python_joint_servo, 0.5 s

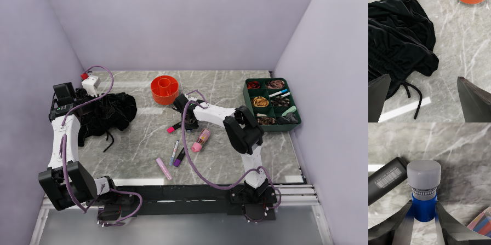R joints 40 120 83 -35 16 38, 339 -36 22, 39 1 -92, 1 -100 0, 27. L joints 18 73 62 -35 33 20, 332 335 217, 73 -33 -60, -32 -94 12, 86. Camera -175 11 956, 50 -2 -86, -1 -100 2
right.servo_j([0.706, 2.095, 1.450, -0.618, 0.273, 0.659])
right.gripper.move(0.027)
left.servo_j([0.318, 1.268, 1.084, -0.617, 0.584, 0.354])
left.gripper.move(0.086)

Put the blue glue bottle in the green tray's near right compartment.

right.servo_j([0.705, 2.040, 1.562, -0.792, 0.273, 0.657])
right.gripper.move(0.000)
